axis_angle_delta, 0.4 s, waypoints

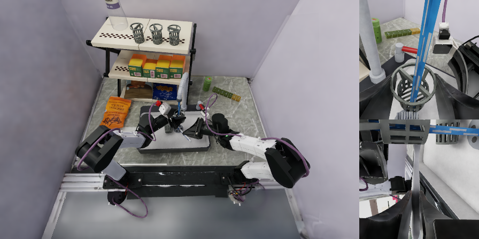R 215 -25 139, 36 88 -31, 7 -36 -93, 12. L 301 0 188, 52 -85 12, -85 -50 13, 57. Camera -131 33 864, 51 -3 -86, -3 -100 2

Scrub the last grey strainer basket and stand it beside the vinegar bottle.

right position: -1.6 -0.9 1.3; rotation: 0.56 -0.78 0.28 4.1; gripper: 0.0
left rotation: 0.59 0.72 -0.36 0.1; gripper: 1.6
